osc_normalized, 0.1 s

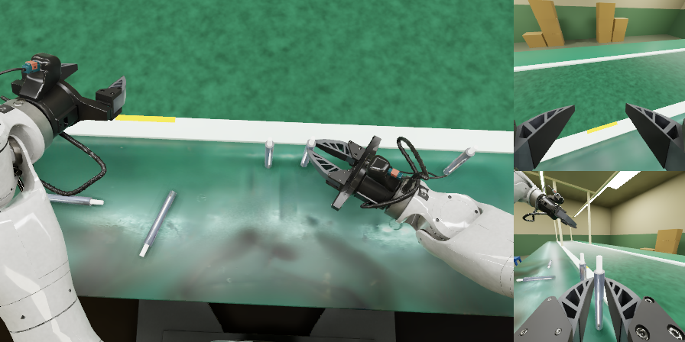R 408 -54 98, 50 86 -3, 87 -50 0, 15. L 467 302 226, 78 -24 -57, -27 -96 3, 90. Camera 95 34 889, 32 1 -95, 4 -100 0

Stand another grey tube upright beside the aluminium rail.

[0.000, -0.002, -0.017, 0.000, 0.000, 0.000, 0.79, 0.000, 0.000, 0.000, 0.000, 0.000, 0.000, -1.00]
